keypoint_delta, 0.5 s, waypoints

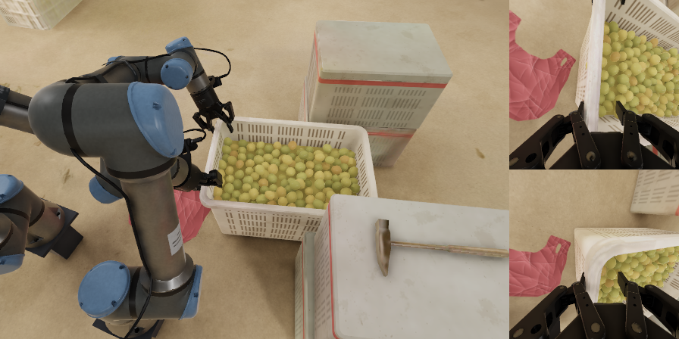R -106 790 712, 37 88 -29, 92 -39 0, 56. L -131 786 489, 38 87 31, 92 -40 0, 56. Camera 1073, 0 82 57, 100 0 0

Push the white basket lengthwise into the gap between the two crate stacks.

R494496504497502499505498499 L497498502504497501496501501
